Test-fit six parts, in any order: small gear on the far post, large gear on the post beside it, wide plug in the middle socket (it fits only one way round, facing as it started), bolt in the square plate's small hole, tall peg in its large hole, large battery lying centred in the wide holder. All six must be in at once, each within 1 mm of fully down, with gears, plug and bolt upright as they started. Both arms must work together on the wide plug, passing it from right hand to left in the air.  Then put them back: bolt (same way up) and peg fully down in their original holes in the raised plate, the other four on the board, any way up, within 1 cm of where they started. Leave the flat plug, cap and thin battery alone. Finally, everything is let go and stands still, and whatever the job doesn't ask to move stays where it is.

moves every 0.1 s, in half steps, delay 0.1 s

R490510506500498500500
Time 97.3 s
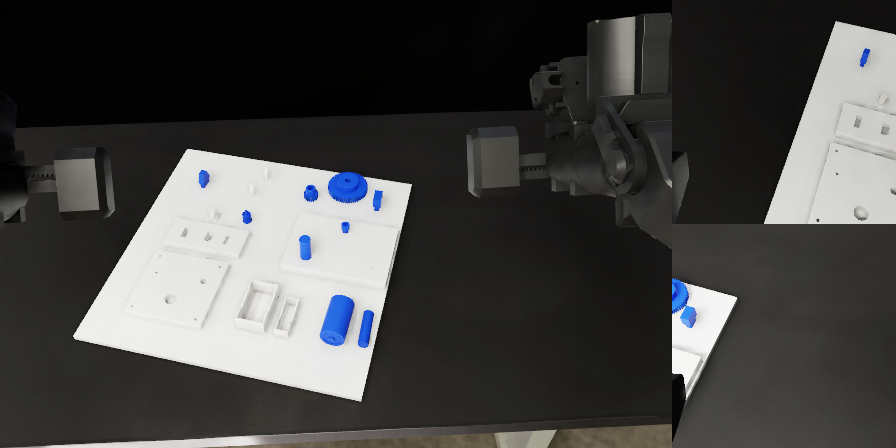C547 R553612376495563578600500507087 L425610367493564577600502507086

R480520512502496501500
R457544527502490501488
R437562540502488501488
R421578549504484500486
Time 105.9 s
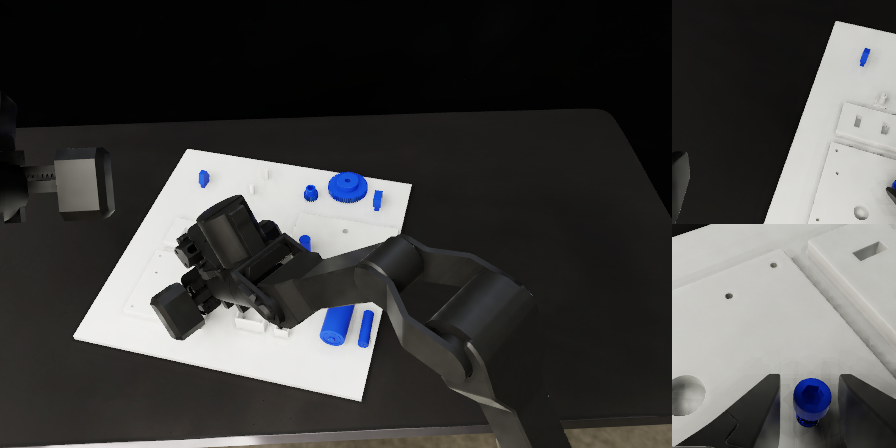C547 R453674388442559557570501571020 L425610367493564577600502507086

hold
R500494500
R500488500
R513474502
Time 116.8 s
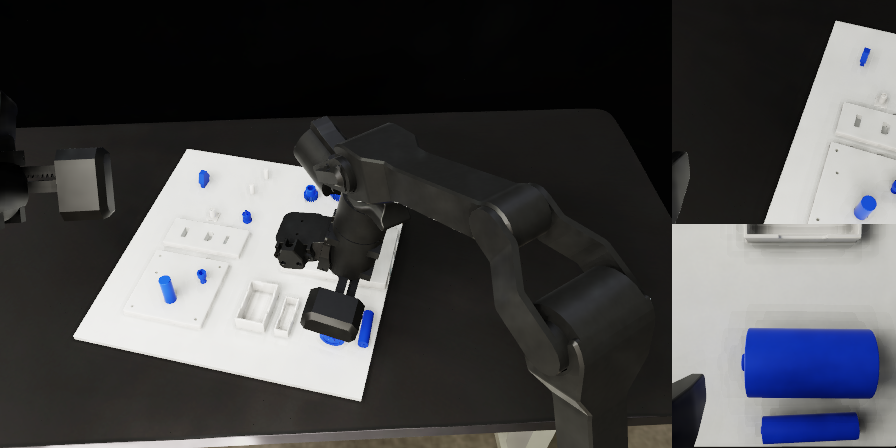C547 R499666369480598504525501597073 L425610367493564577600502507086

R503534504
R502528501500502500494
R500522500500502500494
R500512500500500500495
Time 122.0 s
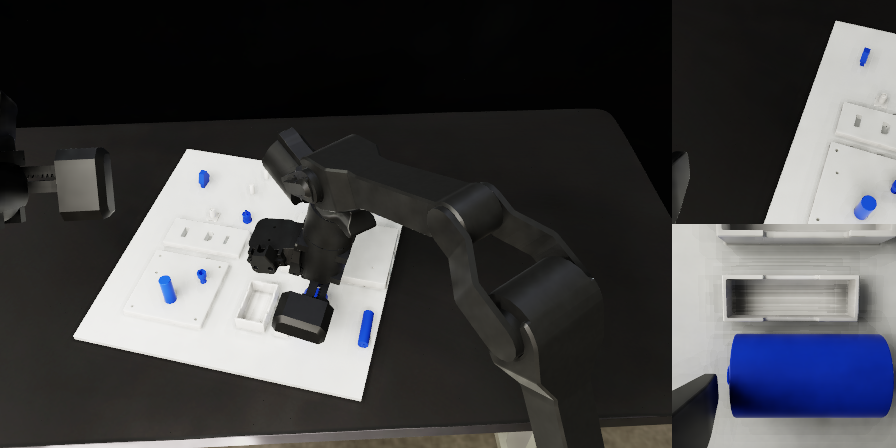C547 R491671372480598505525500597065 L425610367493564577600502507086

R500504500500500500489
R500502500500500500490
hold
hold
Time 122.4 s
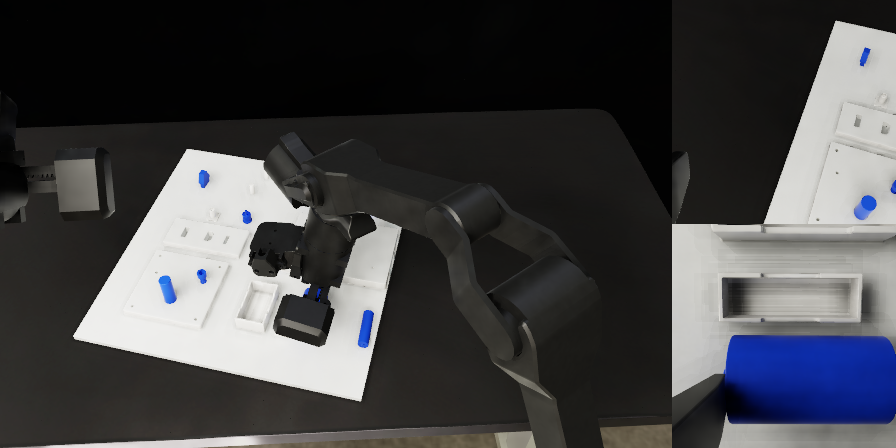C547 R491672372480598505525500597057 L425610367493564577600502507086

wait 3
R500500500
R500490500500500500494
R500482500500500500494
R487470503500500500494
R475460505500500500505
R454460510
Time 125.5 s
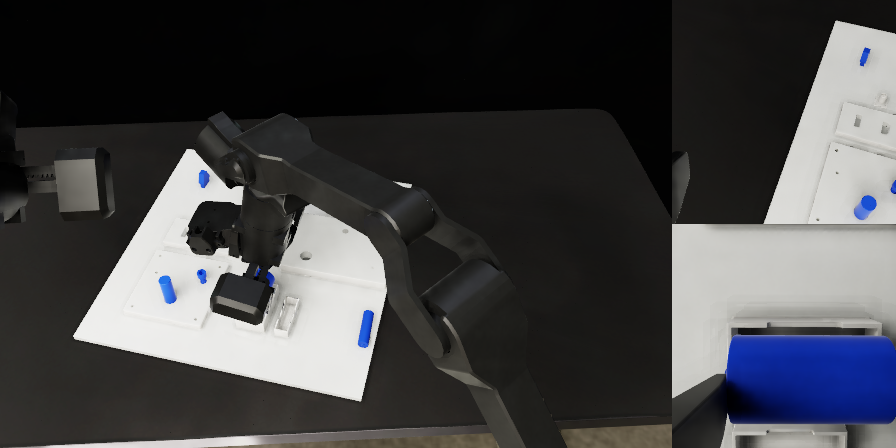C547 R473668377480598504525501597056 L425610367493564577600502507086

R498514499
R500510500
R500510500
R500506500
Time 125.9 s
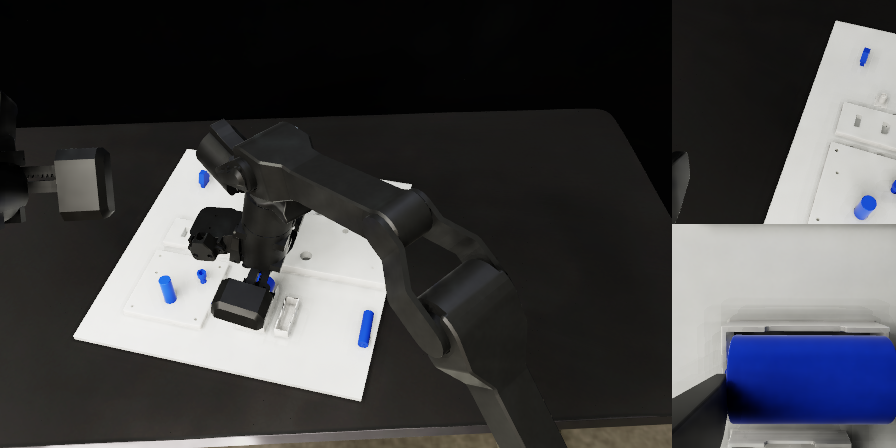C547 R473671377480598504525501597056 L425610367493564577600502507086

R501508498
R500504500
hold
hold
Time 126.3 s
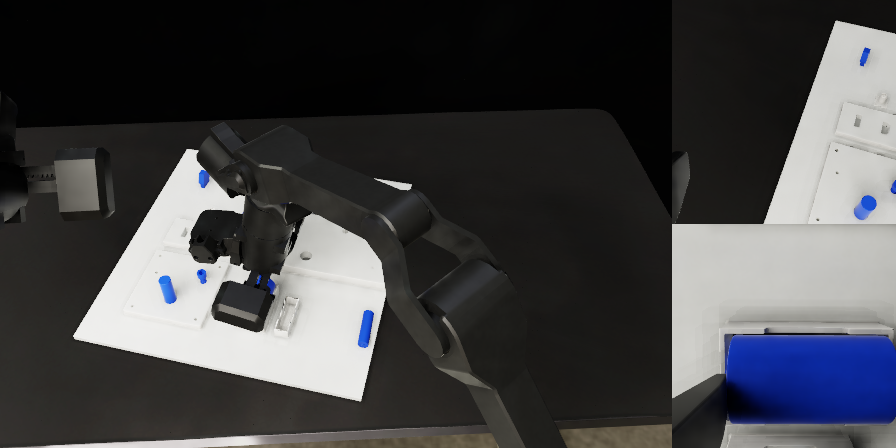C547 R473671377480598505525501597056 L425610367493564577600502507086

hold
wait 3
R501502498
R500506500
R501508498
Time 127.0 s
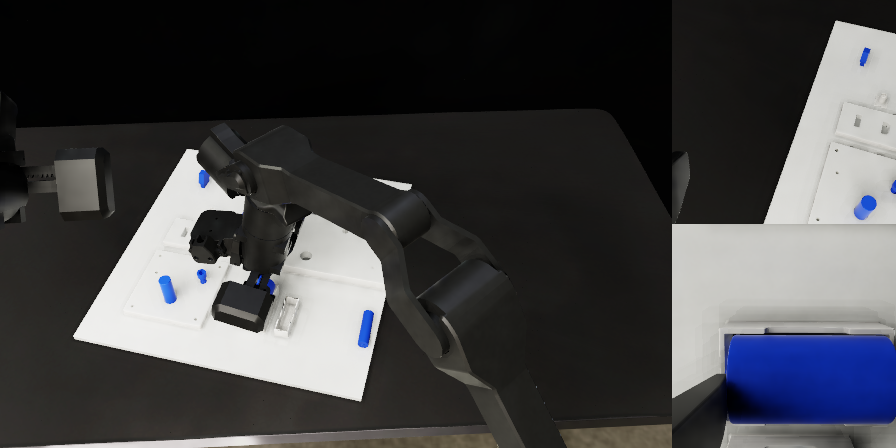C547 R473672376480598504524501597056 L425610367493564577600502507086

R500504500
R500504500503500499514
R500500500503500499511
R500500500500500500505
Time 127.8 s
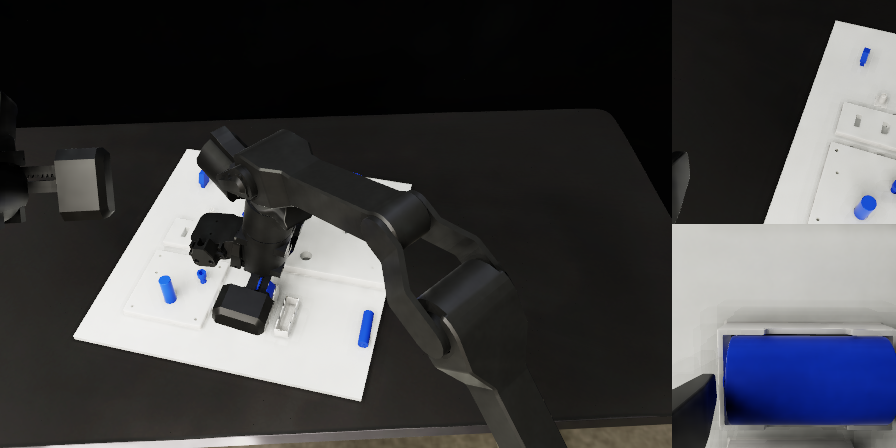C547 R473672377480598505524500597065 L425610367493564577600502507086

hold
R498490499
R500480500
R500474500
R500474500
R500484500500500500460
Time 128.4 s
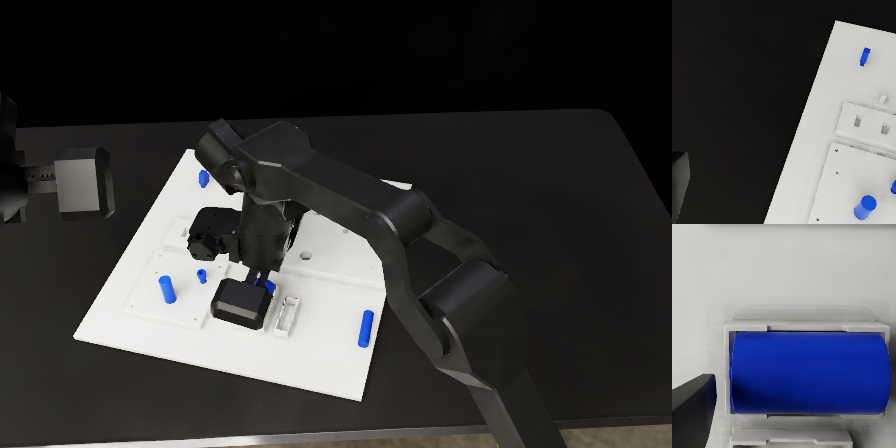C547 R473669376480598505524500597065 L425610367493564577600502507086

R501492503500500500460
R500498500500500500460
R500500500500500500476
hold
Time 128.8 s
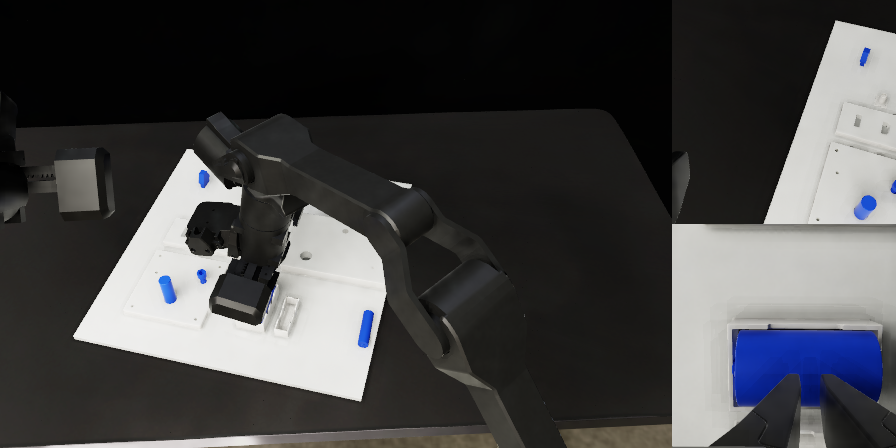C547 R473668376480598505524500597006 L425610367493564577600502507086

hold
R499500502502500501505
R500500500500500500505
R502500501500502500505
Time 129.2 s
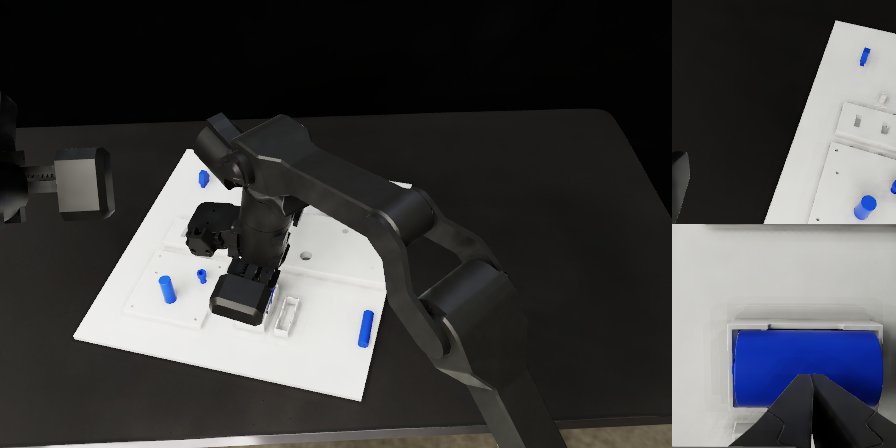C547 R473668376480598505524500597000 L425610367493564577600502507086

R495500502500500500505
R491506500500500500505
R488506501500500500505
R491510500500500500505
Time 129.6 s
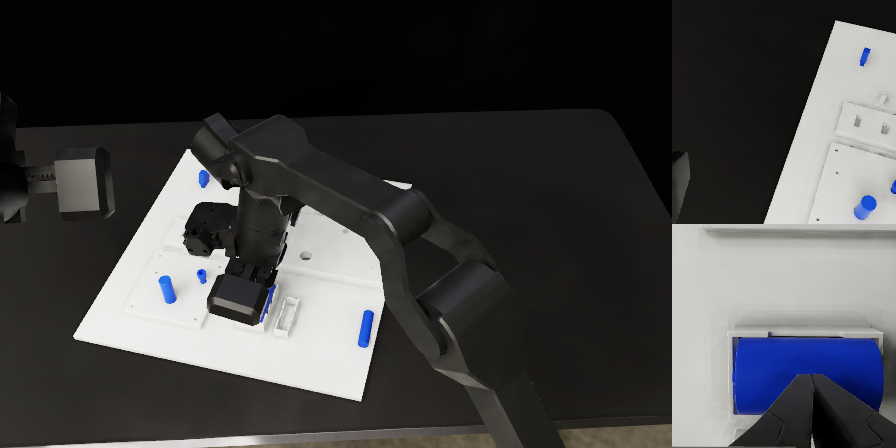C547 R472668377480598505524500597000 L425610367493564577600502507086

R495508502500500500505
R497506501500500500505
R500506500500502500505
R500508500500502500505
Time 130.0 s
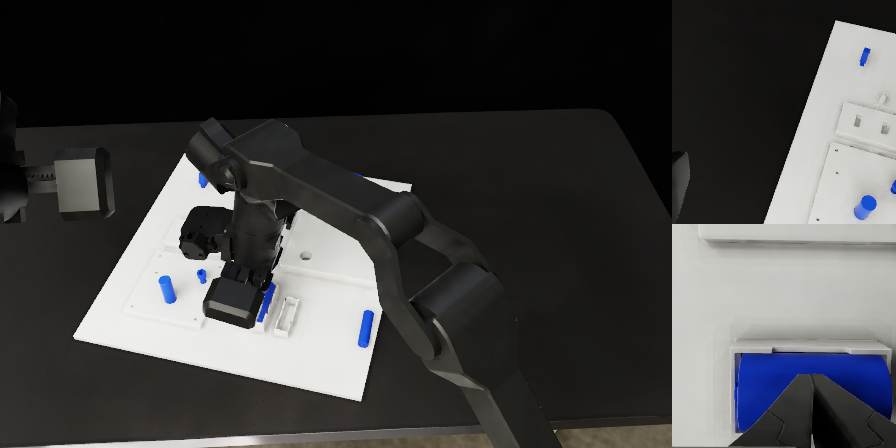C547 R471670376480598505524500597000 L425610367493564577600502507086

R500506500500500500505
R502506501500500500505
R502506501500500500505
R501504498500500500505
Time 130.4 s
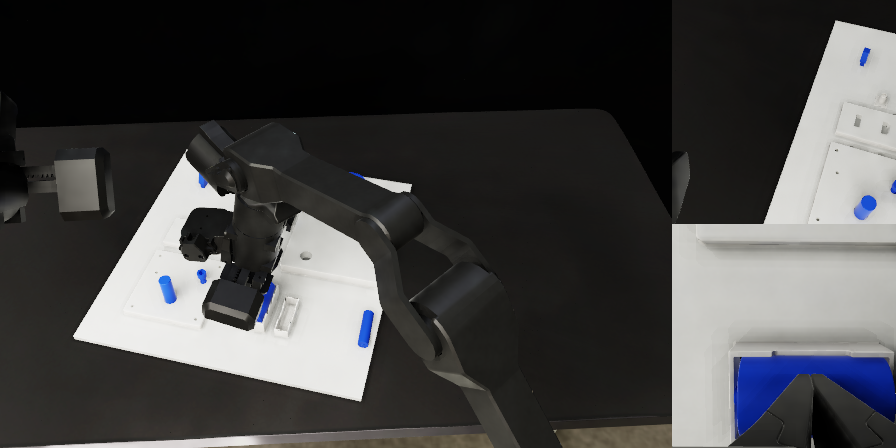C547 R471670377480598505524500597000 L425610367493564577600502507086

R503504499500500500505
R502504501499500497505
R502504501499500497505
R500502500500500500505
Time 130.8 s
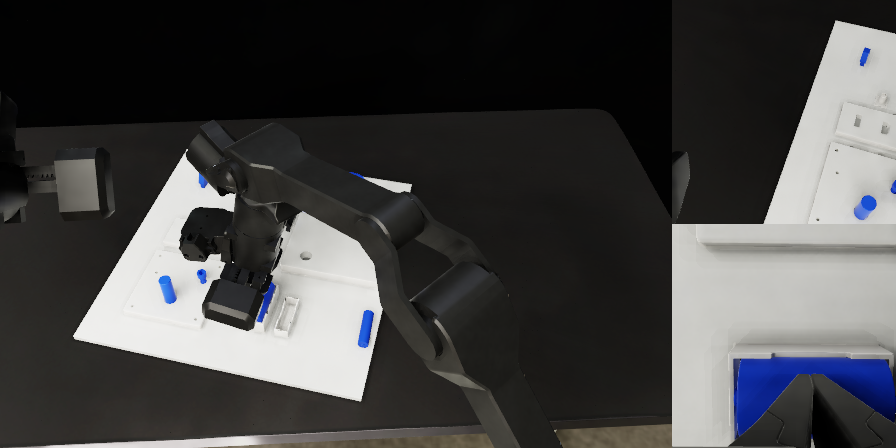C547 R471670377479598505524500597000 L425610367493564577600502507086

R501502498500500500505
R500502500500500500505
R502494501500502500505
R500484500500500500505
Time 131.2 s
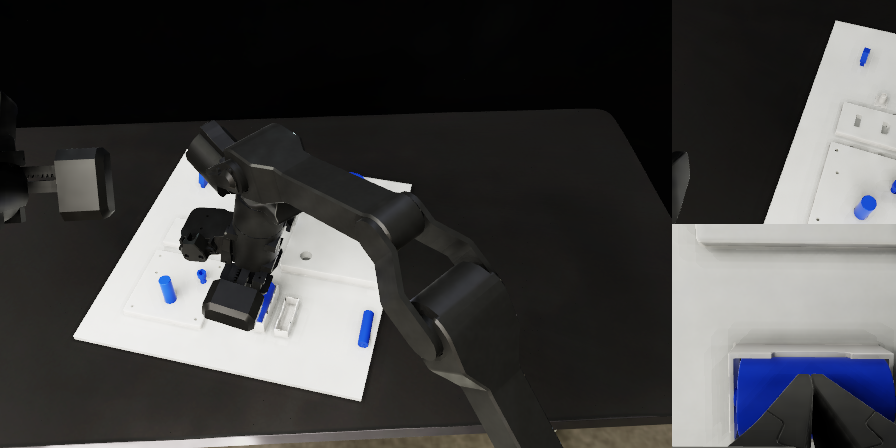C547 R471670377479598505524500597000 L425610367493564577600502507086

R500482500500500500511
R500482500500500500511
R500484500502500501521
R499486502502500501515
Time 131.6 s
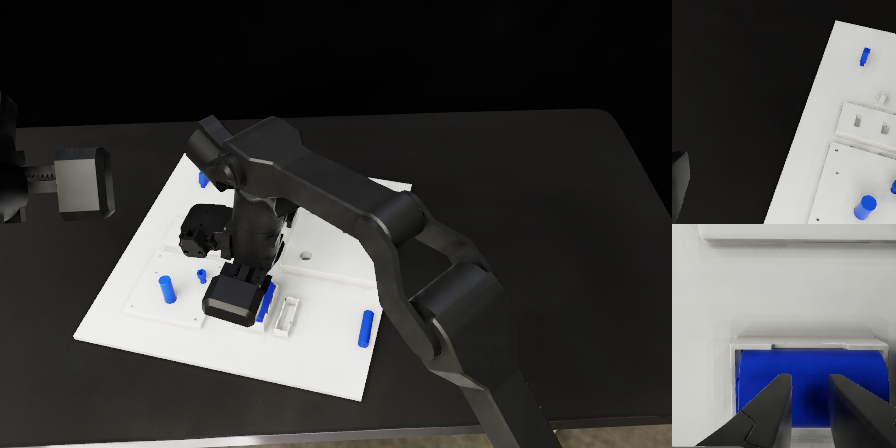C547 R471668376481598504525500597021 L425610367493564577600502507086

R499490502502500501523
R499488502502500501514
R500490500500500500524
R500486500501500503515
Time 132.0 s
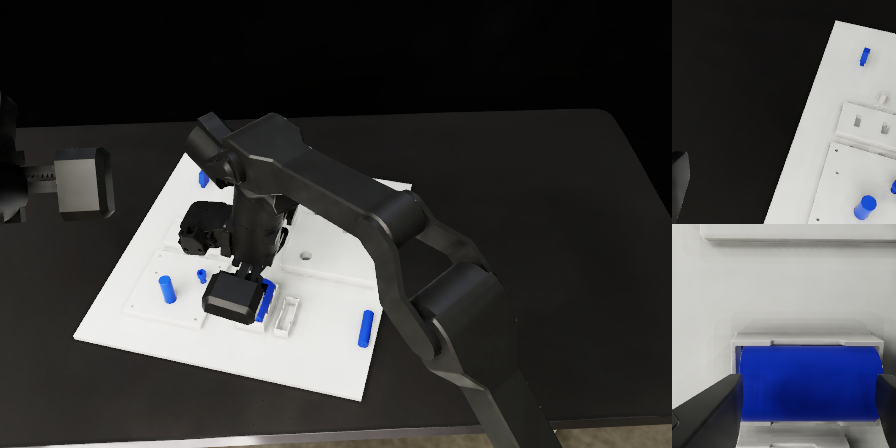C547 R471667377481598505525500597050 L425610367493564577600502507086

R500490500501500503519
R500492500502500501510
R497492501502500501505
R499492502
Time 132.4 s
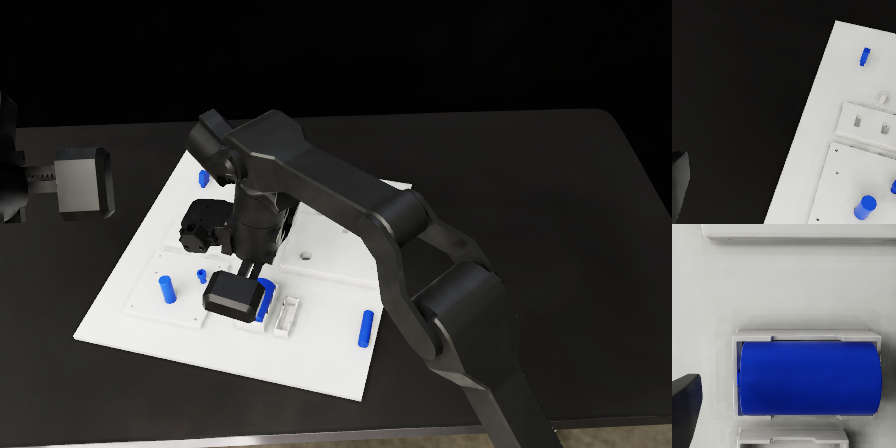C547 R472667377481598505525500597075 L425610367493564577600502507086

R497492501
R499494502
R500496500
hold
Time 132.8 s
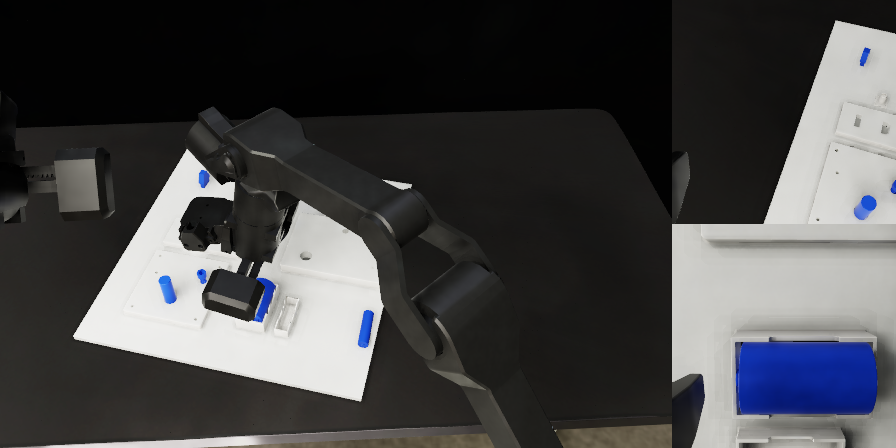C547 R472666377480598505525500597074 L425610367493564577600502507086

hold
hold
hold
R507496508504506502500
R513494514507510504500
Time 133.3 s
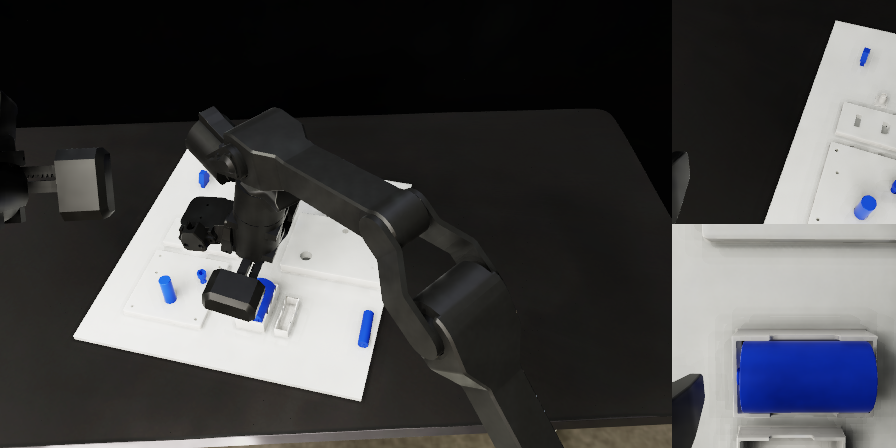C547 R472665377480598506525500597074 L425610367493564577600502507086

R528488528517522506493
R543484540527534509493
R553484550531542514494
R556484553532544516494
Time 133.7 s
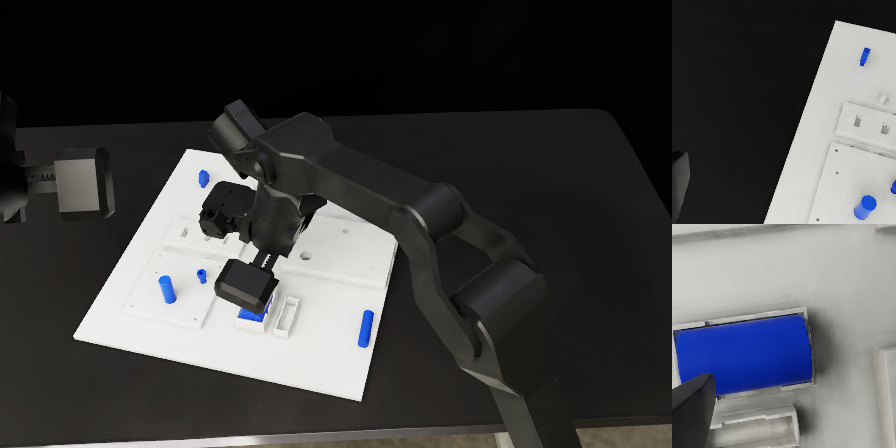C547 R478663383477595522541489590064 L425610367493564577600502507086

R556494553532544516491
R555502551531542518500
R553508550530542520492
R553506550529542522500
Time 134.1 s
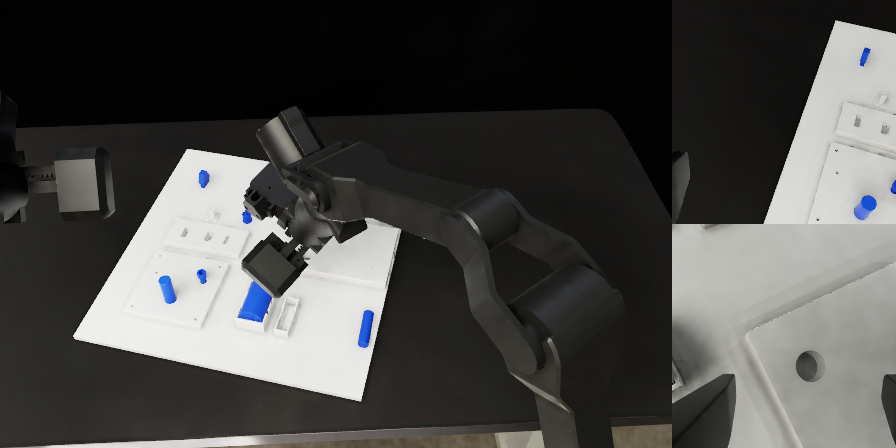C547 R490662394477582552571477567051 L425610367493564577600502507086

R553506550531542523491
R553506550530542524500
R554508548529542526492
R554508548531540527500
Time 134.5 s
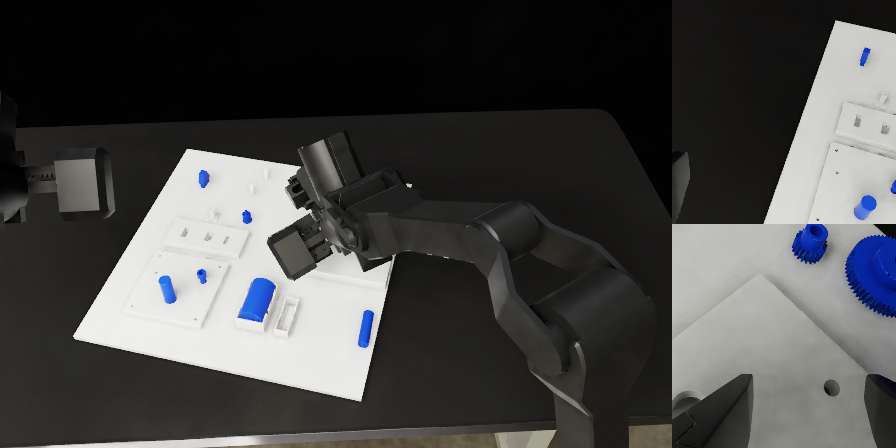C547 R501663404484565574590479538039 L425610367493564577600502507086

R552512547531538527493
R553516545530538529500
R549514541528534528494
R544516536525530526500
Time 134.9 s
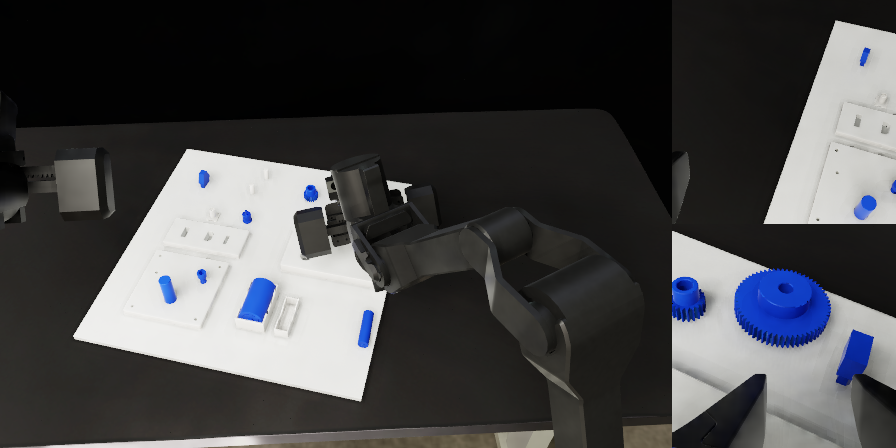C547 R511666414495545589599493509031 L425610367493564577600502507086

R529512526518520518500
R519508516511512513500
R508504506504506505500
R504504502
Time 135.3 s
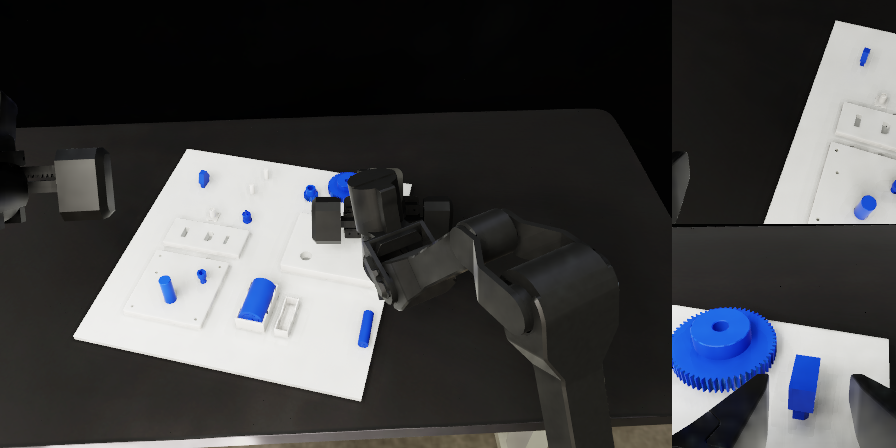C547 R515668417500537593600501499028 L425610367493564577600502507086

hold
hold
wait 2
R500504504
R500510509
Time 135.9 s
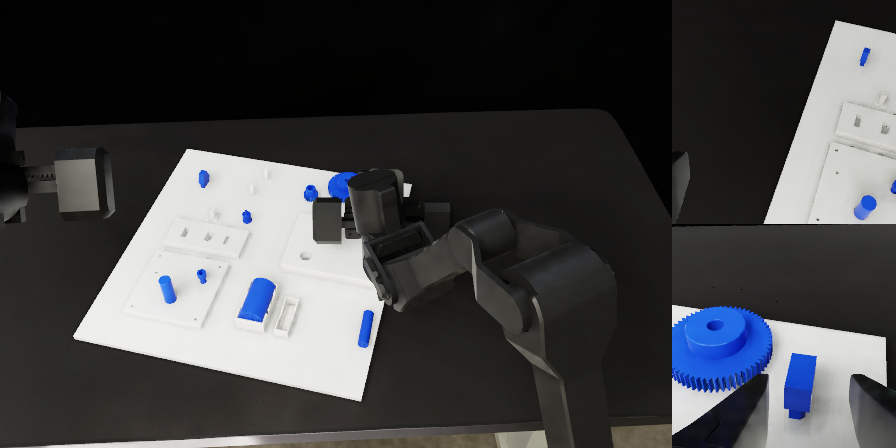C547 R515668418501537593600501498028 L425610367493564577600502507086

R501518516
R502524521
R502524519502500501495
R500524513500500500495
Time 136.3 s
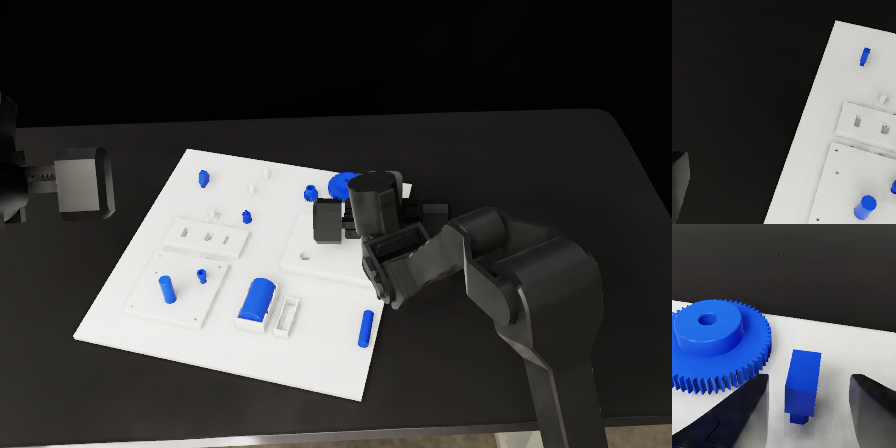C547 R516673421501537593600502498027 L425610367493564577600502507086

R501518507
R501512503
R502504501500500500485
R500502500500500500485
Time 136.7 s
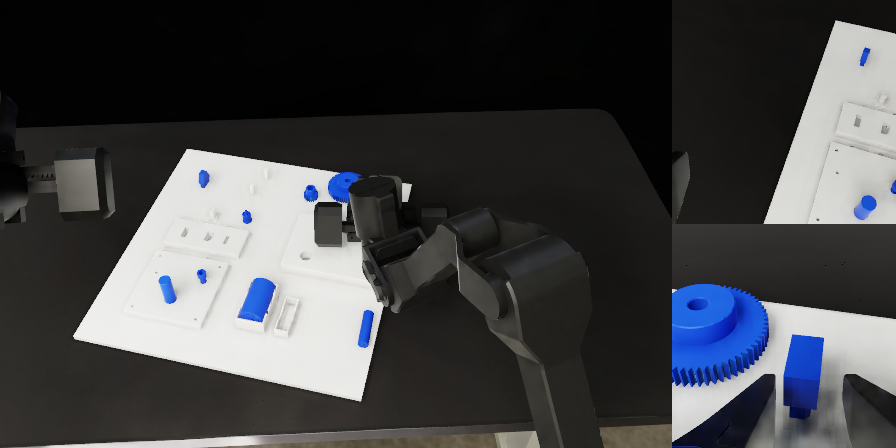C547 R516675422501537593600502498018 L425610367493564577600502507086

hold
hold
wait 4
L509504509500498496496
R500498500 L520508517497498492500
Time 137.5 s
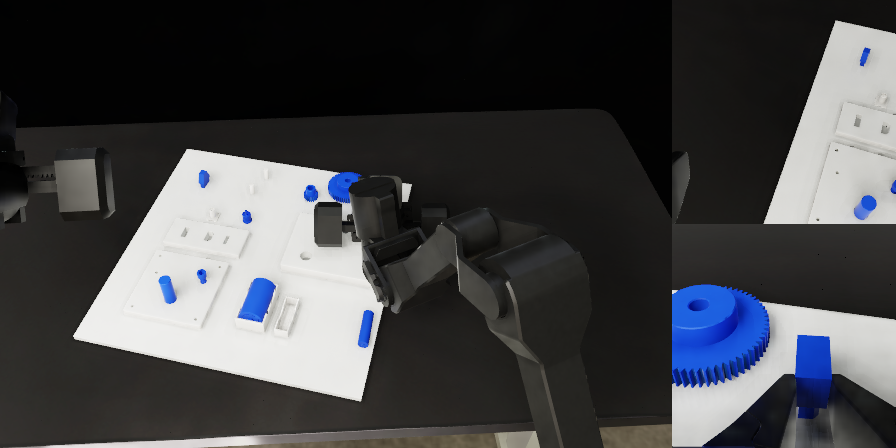C547 R516675422501537593600502498010 L425611367493564577600502507085

R500490500 L545516539494494481486
R500484500 L562522554492490476491
R496468498501498498500 L577532569490488468482
R494454495 L585536575488486467491
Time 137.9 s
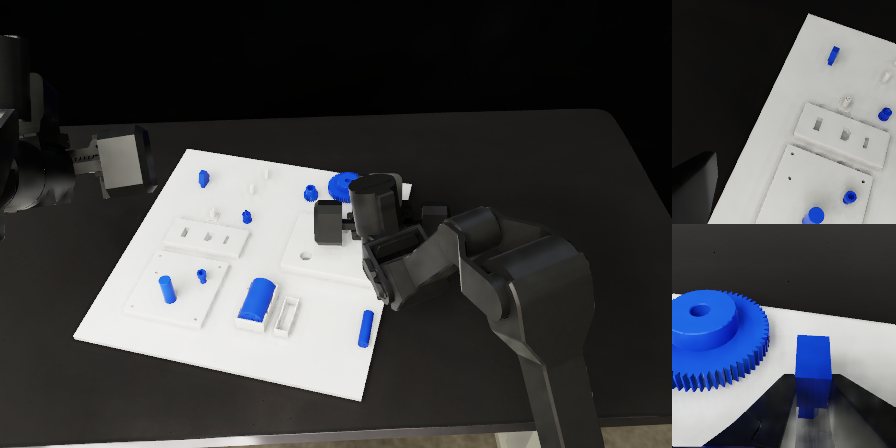C547 R516672422501537593600501498010 L437616377499569573598487514063

R479444480506486492500 L589534580488484467480
R463438467511478488500 L591534581488484467493
R442434447518466478500 L589536577487484469480
R426434435522458475500 L588534574485484472495
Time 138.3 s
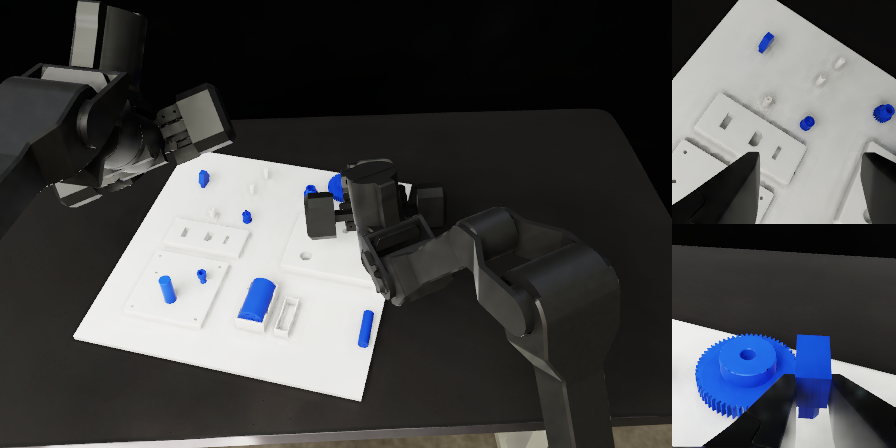C547 R509660416491531595599493511010 L455623393506575566591468527038

R422436428528456472500 L584530555489486478486
R419434427533456472500 L578530536490490484500
R427442431532462474500 L571526510496494491494
R433448438528466476500 L566524494
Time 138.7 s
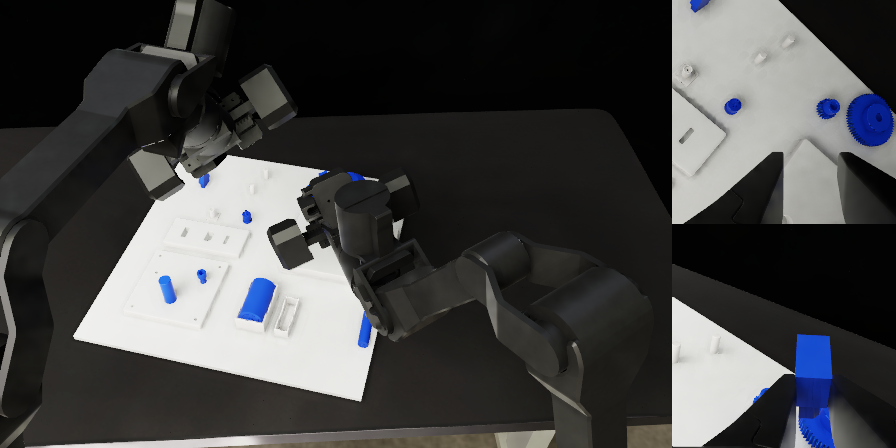C547 R493647403466515593587469537010 L471630400510578561585461536025

R454464458520476483500 L557522485
R472476472514486489500 L551518484499500497500
R489488487507494495500 L533514488
R496494495 L522508493
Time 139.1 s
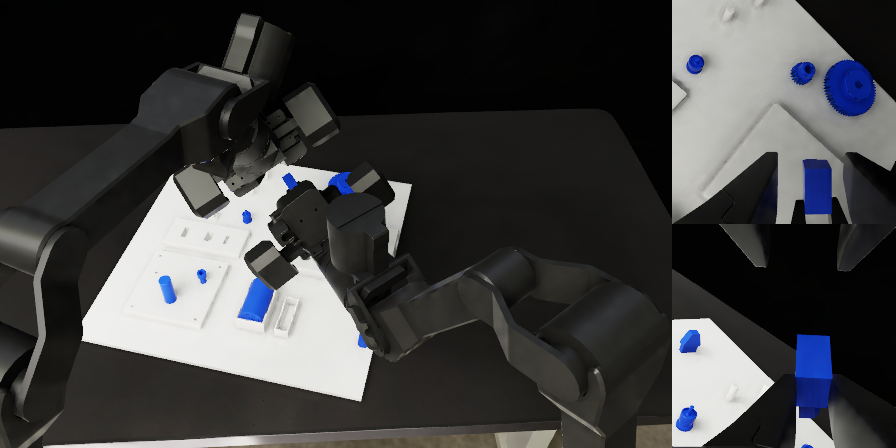C547 R485642396455509589580458544010 L481634397511578561584460536023

L511502497
L505502498
L502500501
hold
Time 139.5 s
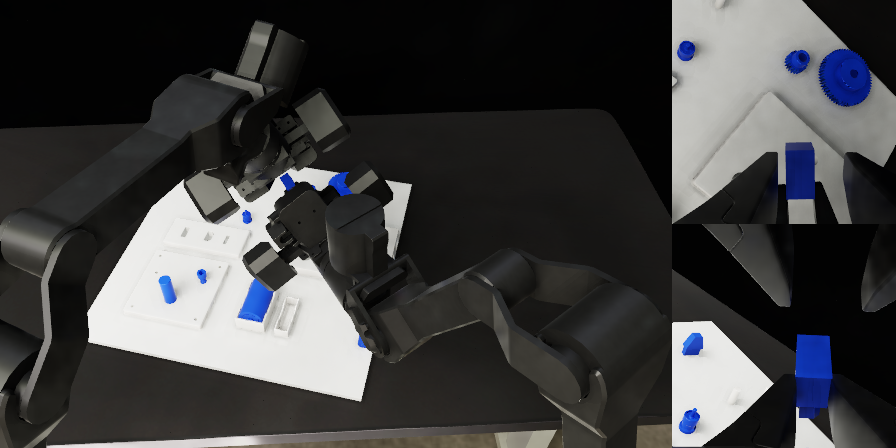C547 R486641396455509589579458544010 L482634397510578561584461536023

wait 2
L497504505502498501500
L497512510
L497518514504496502500
L499522515
L502520510502496501500
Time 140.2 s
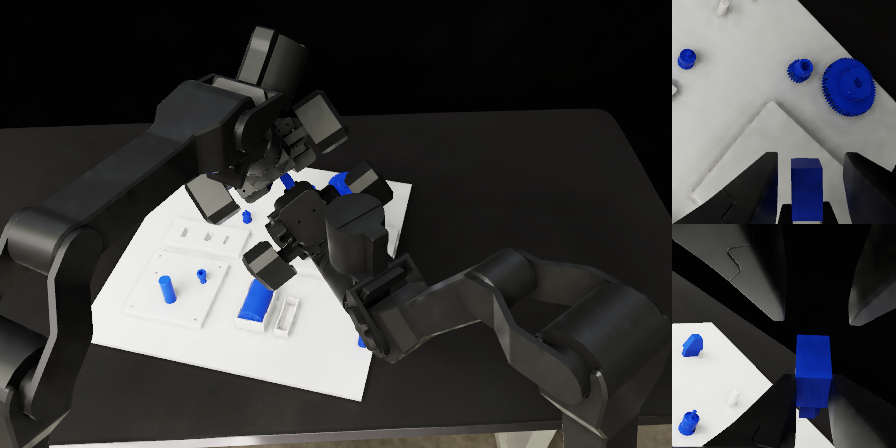C547 R486641396455509589579458544010 L482636399509577563584461537023

L504518506
L505514503
L506512501
L503508499500500500485
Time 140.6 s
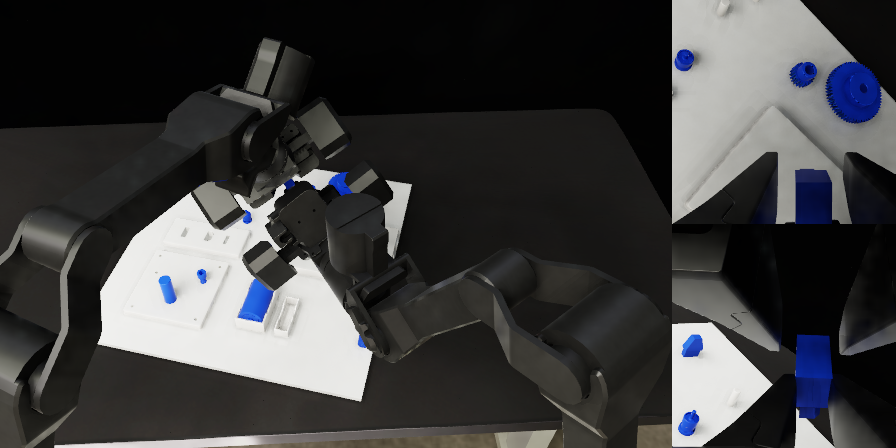C547 R486641396455509589579458544010 L482640400507577563584461538023

L500504500500500500485
R500502500500500500495
R500500500500500500495
hold
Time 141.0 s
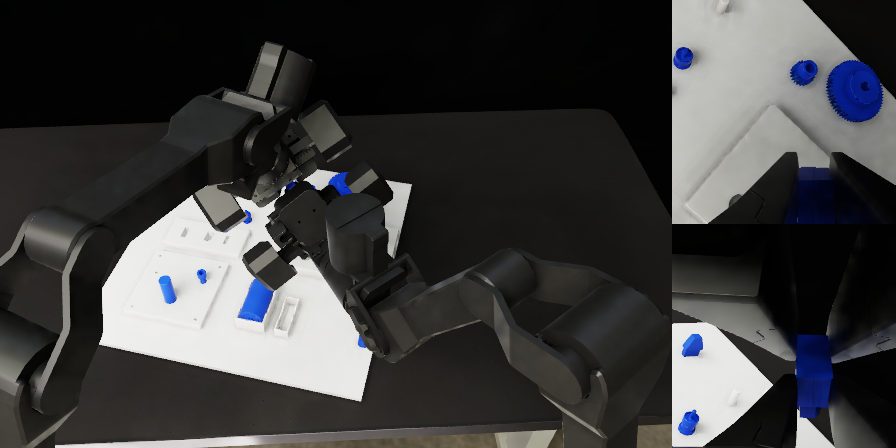C547 R486641396455509589579458544009 L483640400507577563584460538010

hold
R500500500500500500514
R500500500500500500513
R500500500500500500510
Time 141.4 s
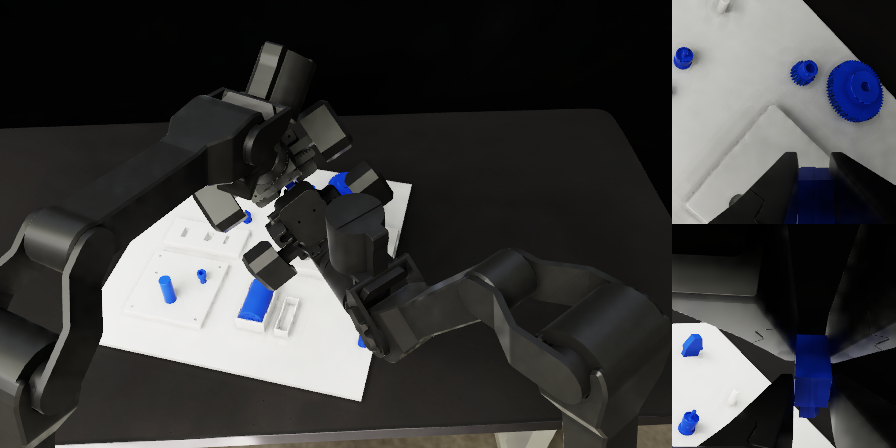C547 R486641396455509589579458544018 L482640400507577563584461538010

hold
hold
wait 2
R505500494
R508502488
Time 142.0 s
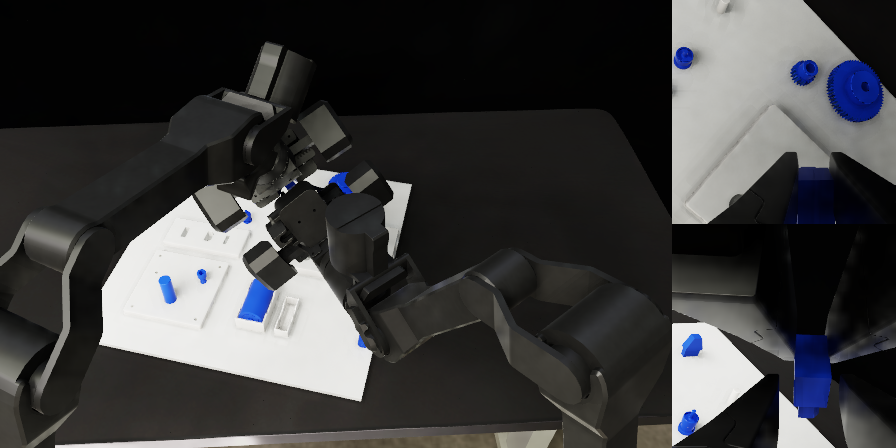C547 R486641396455509589579458544021 L482640400507577563584461538010

R520502474498502499500 L495500502
R527500465 L487500504
R543492464493506501500 L466514509496510507500
R557484468486510502500 L450526515490516515500
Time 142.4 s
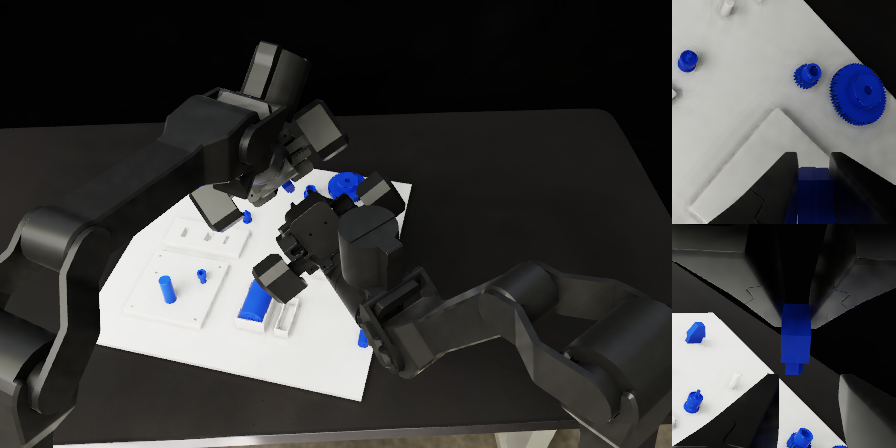C547 R491641390456511589580458544021 L479641401507577563584462537010

R570472478480514503509 L437550522481532528500
R577468481476516503509 L433568526476546537500
R580464485476516503508 L426584530473560540500
R580464485475518505500 L425592529469564538500
